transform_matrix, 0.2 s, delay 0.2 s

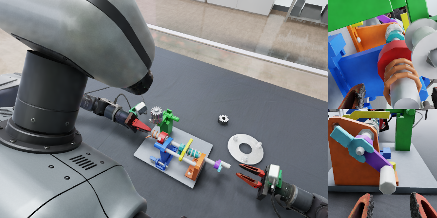R 363 -292 73, 0 100 1, 100 0 0, 25. L 336 58 89, 2 -100 -1, -31 -1 95, 45. Camera 4 -197 696, 57 33 -76, 50 -87 0
right matrix: -0.004 1.000 0.003 0.363 -0.009 -0.003 1.000 -0.292 1.000 0.004 0.009 0.073; gripper: 0.025
left matrix: 0.949 -0.315 0.016 0.336 0.013 -0.011 -1.000 0.058 0.315 0.949 -0.006 0.089; gripper: 0.045

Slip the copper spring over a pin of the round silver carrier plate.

right gripper: 0.026
left matrix: 0.947 -0.321 0.007 0.333 0.008 0.001 -1.000 0.028 0.321 0.947 0.004 0.092
